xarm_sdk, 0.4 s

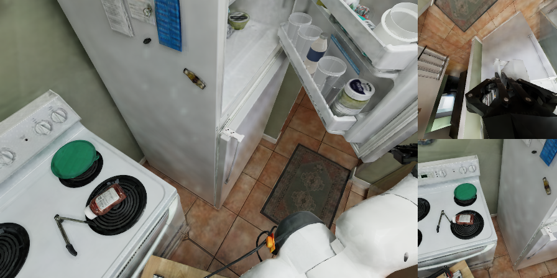R 625 -453 280, 59 40 -71, -56 83 0, 14. Camera 130 35 878, 53 14 -84, 26 -97 0
arm.set_servo_cartesian([624.8, -452.8, 280.5, 179.6, 45.1, -146.3])
arm.set_gripper_position(138)

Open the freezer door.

arm.set_servo_cartesian([624.8, -452.8, 280.5, 179.9, 45.1, -146.0])
arm.set_gripper_position(269)
